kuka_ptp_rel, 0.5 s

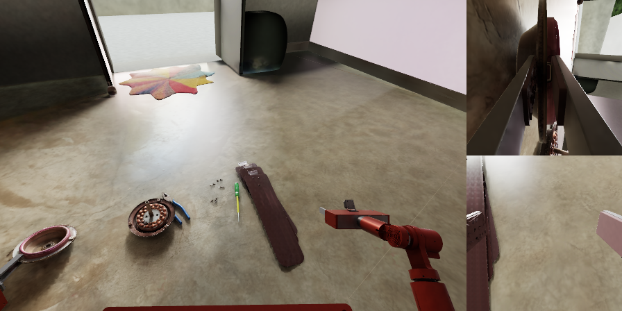R joints 113 -78 -85 -81 15 58 -8, 608 -398 174, 75 1 -67, 0 -100 -1, 94. L joints -87 -52 130 -23 -37 -60 -115, 485 729 71, 96 0 -29, 29 0 96, 11. Torso joints 63. Base. Camera 105 -1 850, 77 -2 -63, -2 -100 1

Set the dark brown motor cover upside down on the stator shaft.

R: PTP_REL {A1 0.12, A2 0.00, A3 0.07, A4 -0.06, A5 0.00, A6 0.17, A7 0.00}
L: PTP_REL {A1 24.25, A2 23.01, A3 -21.91, A4 -50.07, A5 -8.94, A6 35.34, A7 25.73}
L: GRIP(0.0)
SET_torso({t1 -5.0})
